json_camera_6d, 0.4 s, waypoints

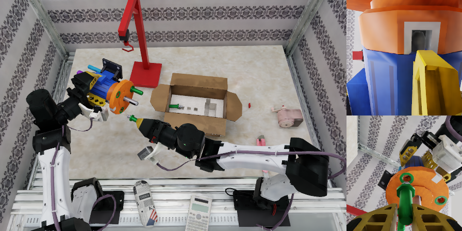R -102 20 761, -86 -43 28, -27 -9 -96, 12. L -238 -90 775, 59 -63 50, -5 60 80, 86. Camera 956, -2 -49 -87
{"right": {"position": [-0.102, 0.020, 0.761], "rotation": [-0.437, 0.898, 0.041, -0.270, -0.088, -0.959], "gripper": 0.012}, "left": {"position": [-0.238, -0.090, 0.775], "rotation": [0.803, 0.497, -0.328, -0.046, 0.600, 0.799], "gripper": 0.086}}

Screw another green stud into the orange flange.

{"right": {"position": [-0.107, 0.015, 0.763], "rotation": [-0.438, 0.898, 0.034, -0.272, -0.096, -0.958], "gripper": 0.000}, "left": {"position": [-0.238, -0.089, 0.775], "rotation": [0.803, 0.498, -0.327, -0.046, 0.600, 0.799], "gripper": 0.046}}
